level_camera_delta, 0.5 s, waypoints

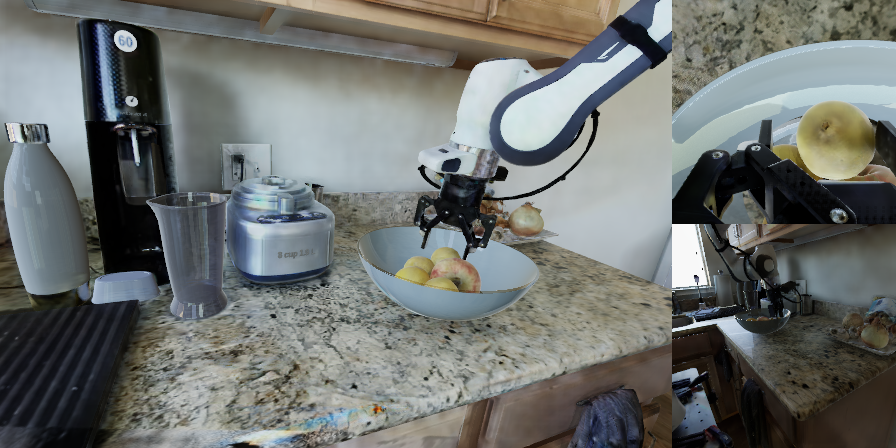R 229 240 610, -6 99 14, 85 12 -51, 75. Camera 307, 2 30 95, 100 -6 0

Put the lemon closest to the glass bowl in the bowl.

R514390468486500495513
